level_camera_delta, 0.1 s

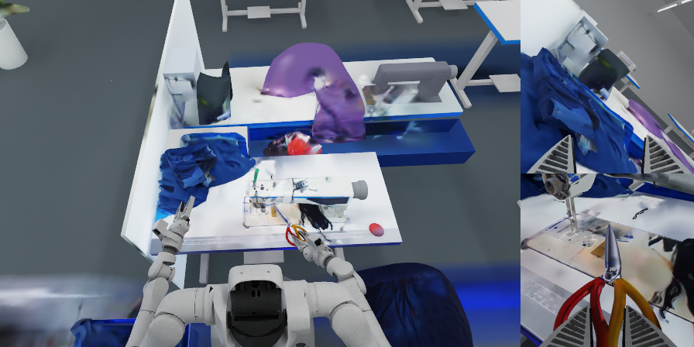R 143 1368 528, -45 57 68, 83 -1 55, 31. L -361 1236 642, 14 16 98, 71 -70 1, 68. Camera 1415, -2 84 54, 100 2 0

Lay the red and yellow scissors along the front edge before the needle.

R490503478499484500469 L513495477498514513506
